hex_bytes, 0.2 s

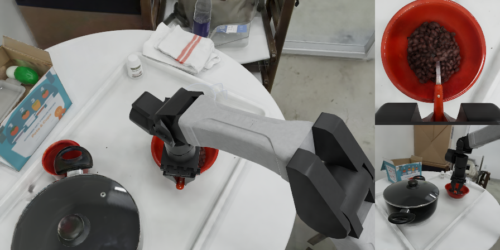R -13 698 285, 5 99 16, 99 -2 -14, 14. Camera 776, 0 85 53, 100 0 0

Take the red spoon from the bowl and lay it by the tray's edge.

7D18086B48038F1818FFF
